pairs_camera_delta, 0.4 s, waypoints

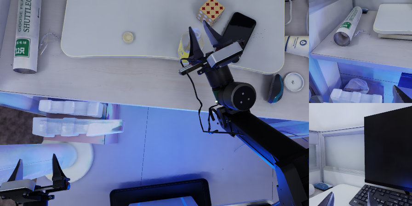R 105 -177 580, -43 -88 -20, 89 -45 7, 35. L -311 155 653, -15 -92 37, 99 -15 2, 87. Camera 804, 0 -15 -99

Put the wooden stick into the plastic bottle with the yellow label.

R: position x=+15 y=+29 z=-15 rotation rx=+0.2 ry=-0.1 rz=+0.0 grip=+1 | L: position x=+0 y=+0 z=+0
